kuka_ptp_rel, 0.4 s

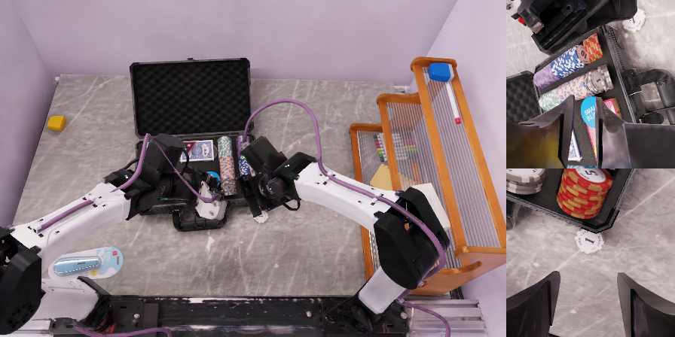R joints 43 94 65 -38 5 14, 255 -74 84, 34 19 -92, 47 -88 -1, 54. L joints -35 77 48 -14 32 74, 269 45 151, 21 -80 -57, -76 23 -61, 19. Camera -166 1 953, 52 -5 -86, -1 -100 5

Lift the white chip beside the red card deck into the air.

R: PTP_REL {A1 0.18, A2 3.12, A3 -3.74, A4 6.81, A5 0.17, A6 0.29}
R: GRIP(54.2)
L: PTP_REL {A1 2.08, A2 -3.20, A3 -0.93, A4 -2.77, A5 5.43, A6 12.27}
L: GRIP(24.7)
